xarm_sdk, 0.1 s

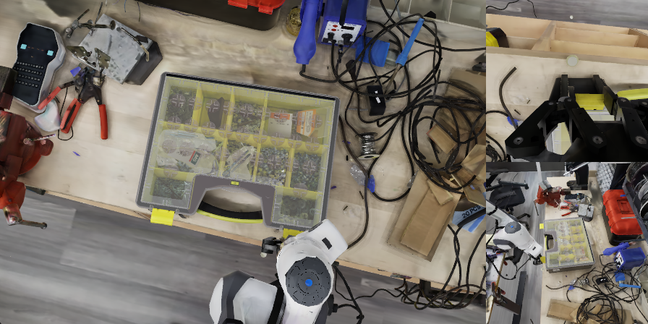R 441 -4 114, 21 2 -98, -8 100 0, 42. Camera 359 89 1247, 20 5 -98, 23 -97 0
arm.set_servo_cartesian([440.8, -4.5, 113.8, 179.9, 12.3, -175.3])
arm.set_gripper_position(409)

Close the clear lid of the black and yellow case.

arm.set_servo_cartesian([448.6, -7.8, 102.6, 180.1, 11.9, -175.1])
arm.set_gripper_position(77)
